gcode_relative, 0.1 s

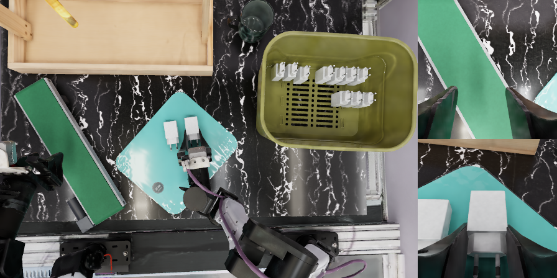R 340 20 36, 99 13 -11, 13 -99 3, 36. L 290 354 169, 81 0 -59, 0 -100 0, 51. Camera 313 0 741, 1 -4 -100, -2 -100 4

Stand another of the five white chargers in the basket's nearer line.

T1 G91 G1 X2.3 Y-4.1 Z18.0 A-2.9 B1.0 C0.6 S24.5
T2 G91 G1 X0.0 Y0.0 Z0.0 A0.0 B0.0 C0.0 S50.7
